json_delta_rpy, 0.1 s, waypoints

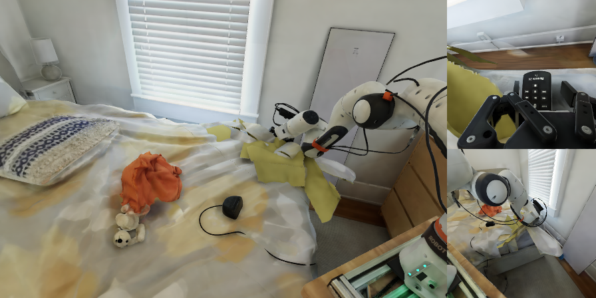R 843 -100 27, 69 -5 -72, -49 -78 -40, 68. Camera -68 646 712, 75 -35 -56, -40 -91 4

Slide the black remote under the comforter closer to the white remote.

{"arm": {"position": {"x": 13.7, "y": 4.8, "z": -7.2}, "rotation": {"roll": -3.9, "pitch": 3.7, "yaw": 1.3}}}
